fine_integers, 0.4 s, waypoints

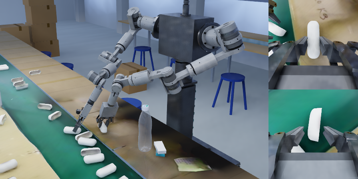R 633 -203 20, 41 -29 -86, -59 -81 -1, 55. L 489 -111 37, 0 -50 -86, -96 23 -14, 30. Camera 1328 1478 926, -53 -78 -34, -83 56 0
63295,-20251,2034,27475,-8966,7515,5477,48884,-11105,3660,16789,-21947,5956,3025

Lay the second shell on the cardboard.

63744,-20598,144,27495,-8893,7534,3889,48766,-11228,3190,16786,-21873,5872,4570
